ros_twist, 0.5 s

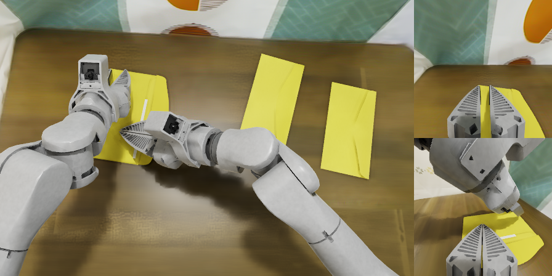R 464 174 32, 39 72 -58, 88 -47 0, 0. L 605 183 33, 71 -11 -70, -17 -99 -1, 25. Base. Camera 222 64 762, 27 -8 -96, -15 -99 4

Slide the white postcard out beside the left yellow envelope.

right_twist: {linear: {x: 0.021, y: -0.039, z: 0.000}, angular: {x: -0.11, y: 0.05, z: 0.12}}
right_gripper: {position: 0.000}
left_twist: {linear: {x: 0.001, y: -0.001, z: -0.014}, angular: {x: -0.02, y: 0.00, z: 0.00}}
left_gripper: {position: 0.026}
cmd_vel: {linear: {x: 0.000, y: 0.000}, angular: {z: 0.000}}
